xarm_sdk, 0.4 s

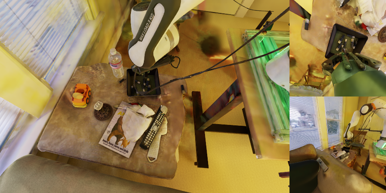R 535 -60 91, -2 5 -100, 88 48 0, 9. Camera 496 383 721, 4 -45 -89, -100 -9 0
arm.set_servo_cartesian([534.6, -60.2, 91.5, 179.9, -3.0, 118.6])
arm.set_gripper_position(88)

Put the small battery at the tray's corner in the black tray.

arm.set_servo_cartesian([549.9, -72.4, 40.7, 180.0, -0.1, 117.6])
arm.set_gripper_position(1)
